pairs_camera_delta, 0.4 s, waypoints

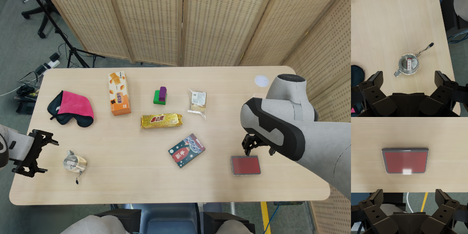R 324 140 735, 2 76 65, 100 -3 0, 85. L -440 139 665, 17 40 90, -20 91 -37, 85. Camera 879, 0 -37 -93

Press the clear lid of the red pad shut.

R: position x=-6 y=-4 z=-9 rotation rx=-0.7 ry=-0.3 rz=-0.2 grip=-1 | L: position x=+0 y=+0 z=+0 rotation rx=-0.1 ry=+0.0 rz=+0.0 grip=+1
